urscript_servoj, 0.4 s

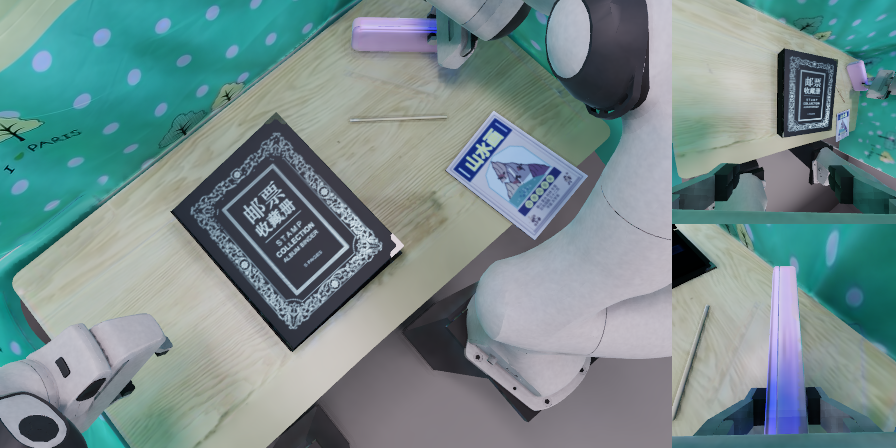R joints -44 28 14 -128 36 154 -69, 481 -475 71, 24 29 -93, 77 -64 -1, 29. L joints 4 -36 12 -160 -22 107 67, 286 228 297, -15 -51 -85, 5 -86 51, 75. Camera 146 31 1056, 16 -14 -98, -64 -77 0
servoj([-0.7744, 0.4878, 0.2530, -2.2374, 0.6256, 2.6862, -1.2063]) # right
rq_move(162) # right
servoj([0.0723, -0.6265, 0.2031, -2.7894, -0.3792, 1.8681, 1.1717]) # left
rq_move(9) # left

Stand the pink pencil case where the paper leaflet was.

servoj([-0.7802, 0.4905, 0.2576, -2.2347, 0.6292, 2.6883, -1.2110]) # right
rq_move(186) # right
servoj([0.0733, -0.6452, 0.2169, -2.7932, -0.3466, 1.8501, 1.1796]) # left
rq_move(6) # left
